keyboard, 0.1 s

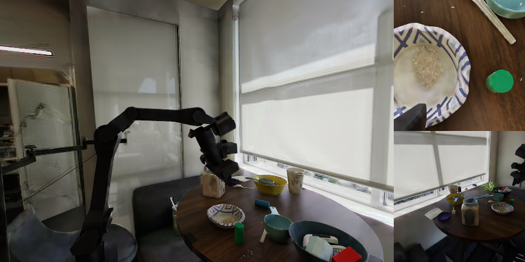R 93 209 564, 41 90 16, 30 3 -95, 55. Camera 410, 0 7 100, 100 2 0

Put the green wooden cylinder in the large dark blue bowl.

> d10 f20 s6 k1 e2 j4 x1
